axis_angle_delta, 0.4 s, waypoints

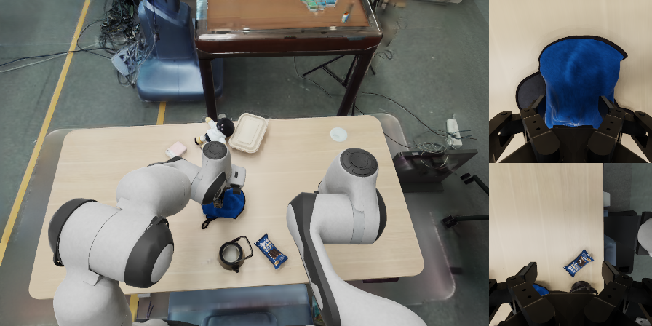R 335 -241 318, 2 0 -100, -100 -2 -2, 85. L 492 65 67, 0 1 -100, -99 10 0, 70. Camera 35 -40 1173, 47 2 -88, 4 -100 0

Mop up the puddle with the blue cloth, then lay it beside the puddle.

left position: -0.2 -0.1 -0.4; rotation: -0.57 0.82 -0.03 0.5; gripper: 7.0
